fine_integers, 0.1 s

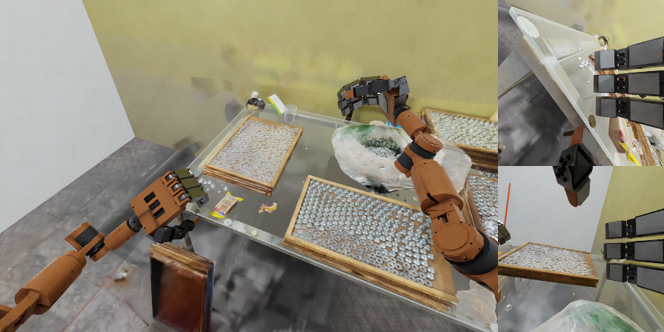R 860 -346 270, -8 97 -24, -63 13 77, 58, tips -133 -48 136, -158 -114 133, -135 -143 131, -112 -169 117. L 578 175 4, 44 -23 -87, 86 -16 48, 33, tips -135 63 125, -130 102 123, -105 128 123, -79 150 112. Base. Camera 85 2 649, 74 0 -67, -1 -100 0
85967,-34562,27001,-8111,20716,16751,5751,-13333,-4761,13563,-15777,-11433,13257,-13457,-14285,13072,-11181,-16892,11742,57815,17511,408,20711,16532,2849,3281,-13506,6333,12502,-13003,10223,12330,-10525,12797,12317,-7931,15023,11221,0,0,0

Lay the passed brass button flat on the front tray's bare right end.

85965,-34552,26994,-8097,20732,16758,5708,-13332,-4754,13570,-15781,-11437,13259,-13441,-14272,13074,-11185,-16895,11743,57756,17607,384,20202,16250,3314,3164,-13510,6332,12502,-12936,10159,12313,-10469,12740,12303,-7964,15059,11226,-1,1,4
